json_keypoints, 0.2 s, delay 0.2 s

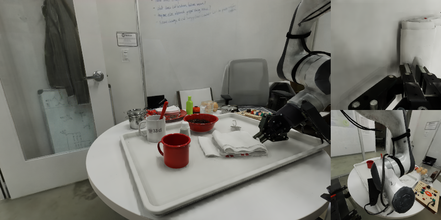R 450 -64 30, 38 67 -64, 31 56 77, 9. Camera 136 480 301, 85 -46 -25, -48 -87 -5
{"arm": {"points": [404.7, -143.8, 107.5, 445.3, -71.7, 19.4, 454.3, -55.5, 41.5]}}

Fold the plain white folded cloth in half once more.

{"arm": {"points": [406.3, -140.7, 126.2, 445.3, -70.9, 36.2, 452.1, -58.8, 50.8]}}
